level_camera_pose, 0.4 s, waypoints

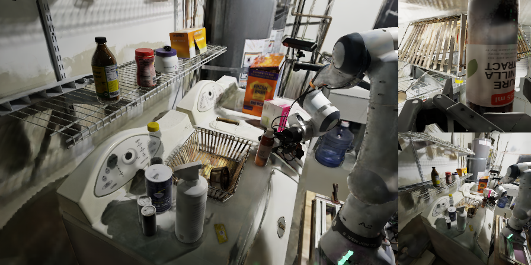R 303 539 803, -91 11 -39, 39 0 -92, 87. Camera 630, 3 53 85, 100 -6 0
R576635451409511461539500408087

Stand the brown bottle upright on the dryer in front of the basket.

R591621457409512460540500408088
